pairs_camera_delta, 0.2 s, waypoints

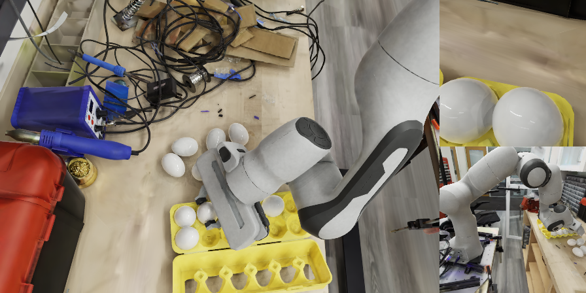R -29 135 668, -65 56 51, -38 -82 42, 43. Camera 711, 1 -45 -89

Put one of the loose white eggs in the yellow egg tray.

position x=-4 y=+0 z=-2 rotation rx=+0.1 ry=-0.5 rz=+0.1 grip=-3
